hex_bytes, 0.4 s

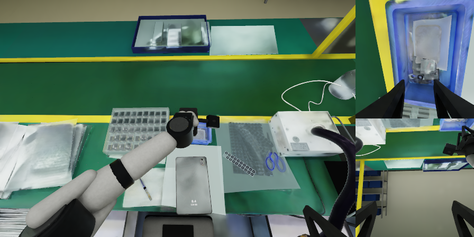R 236 272 -22, 4 61 79, -100 -1 6, 89. L 36 567 266, 14 97 21, -7 22 -97, 34. Camera 652, -2 88 47, 100 3 0

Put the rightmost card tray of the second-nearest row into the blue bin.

80080080080080080001E6198726BE7037FA795BFB
